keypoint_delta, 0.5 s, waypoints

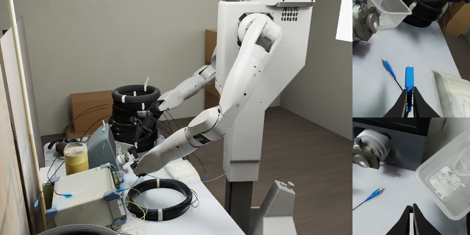R -219 786 1784, -54 80 -25, -39 2 92, 4. L -173 833 1593, -6 37 93, 84 -48 25, 7. Base. Camera 935, 0 34 94, 100 0 0

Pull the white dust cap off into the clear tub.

R464506508508516543521516538 L519505515447479502468480501 B500500500
